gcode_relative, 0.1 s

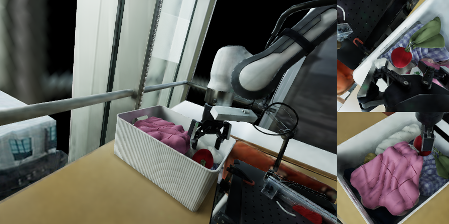R 468 -21 123, -10 0 -100, 71 70 -7, 88. Camera 400 523 405, 39 -86 -33, -84 -48 25

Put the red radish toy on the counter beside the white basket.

G91 G1 X-0.5 Y0.3 Z-6.0
